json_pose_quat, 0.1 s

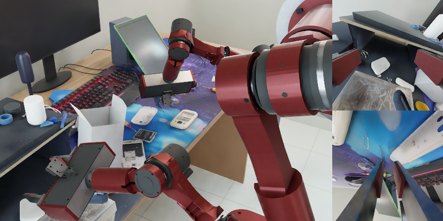R 517 -123 51, 43 -35 -84, 67 75 3, 17. L 467 432 147, 93 3 -38, 14 -95 28, 92. Camera -88 859 716, 44 -73 -52, -86 -51 0
{"right": {"position": [0.517, -0.123, 0.051], "rotation": [0.272, 0.345, 0.894, -0.088], "gripper": 0.017}, "left": {"position": [0.467, 0.432, 0.147], "rotation": [0.076, 0.819, 0.138, 0.552], "gripper": 0.092}}

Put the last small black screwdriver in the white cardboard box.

{"right": {"position": [0.511, -0.139, 0.038], "rotation": [0.279, 0.331, 0.895, -0.107], "gripper": 0.018}, "left": {"position": [0.467, 0.433, 0.149]}}
